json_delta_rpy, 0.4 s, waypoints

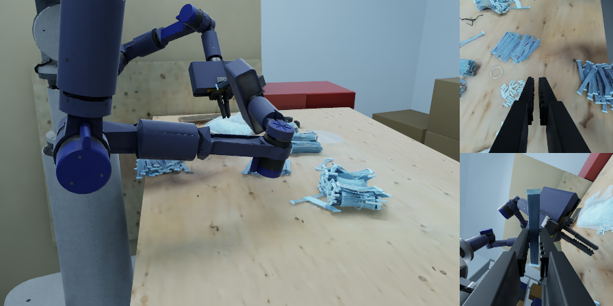R 370 -26 210, 9 98 17, 40 12 -91, 9. L 372 38 116, -5 -64 -77, -100 5 3, 5. Camera -4 -915 365, 36 87 -33, 93 -38 0

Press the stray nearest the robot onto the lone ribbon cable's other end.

{"right": {"position": {"x": 0.5, "y": 0.2, "z": -0.2}, "rotation": {"roll": 4.9, "pitch": 30.9, "yaw": 7.2}, "grip": 0.04}, "left": {"position": {"x": 2.2, "y": 5.1, "z": -19.1}, "rotation": {"roll": 10.7, "pitch": -0.9, "yaw": 0.5}, "grip": 0.05}}
